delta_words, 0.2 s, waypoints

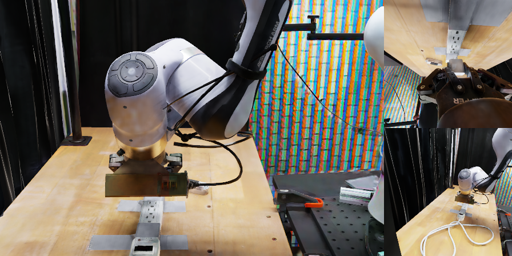R -89 380 746, -2 78 62, -100 0 -4, 42. Camera 468, 0 34 94, 100 0 0

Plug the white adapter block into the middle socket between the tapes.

R right 10 down 10 near 19 cw 2 close 40
